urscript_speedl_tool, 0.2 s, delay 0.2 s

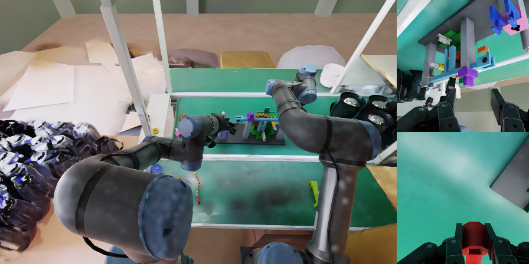R 507 827 873, -3 99 14, -86 5 -51, 27. L 144 656 612, 58 57 58, -70 -1 71, 42. Camera 914, -1 76 65, 100 1 0

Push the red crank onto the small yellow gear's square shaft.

speedl(in_tool([0.035, 0.059, -0.150, 0.16, -0.25, -0.66]), a=5) # right
rq_move(254) # right
speedl(in_tool([0.000, 0.000, 0.000, 0.00, 0.00, 0.00]), a=5) # left
rq_move(132) # left
